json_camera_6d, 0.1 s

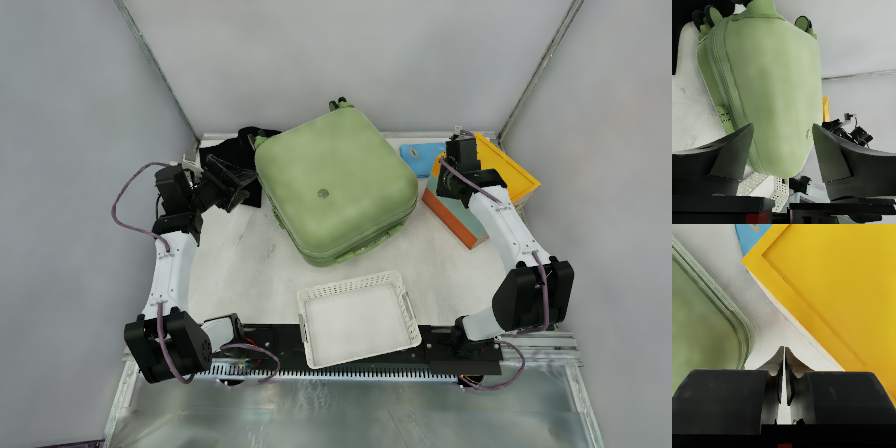R 303 -98 924, 14 -22 97, 98 13 -12, 0. L -227 -105 859, 46 -56 69, 46 -51 -73, 78. Camera 956, -3 -49 -87
{"right": {"position": [0.303, -0.098, 0.924], "rotation": [0.102, -0.967, -0.232, 0.984, 0.132, -0.117], "gripper": 0.000}, "left": {"position": [-0.227, -0.105, 0.859], "rotation": [-0.759, -0.650, -0.020, 0.457, -0.512, -0.727], "gripper": 0.078}}

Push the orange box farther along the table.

{"right": {"position": [0.299, -0.135, 0.936], "rotation": [0.132, -0.956, -0.262, 0.974, 0.174, -0.143], "gripper": 0.000}, "left": {"position": [-0.239, -0.136, 0.856], "rotation": [-0.826, -0.563, 0.007, 0.353, -0.528, -0.772], "gripper": 0.079}}
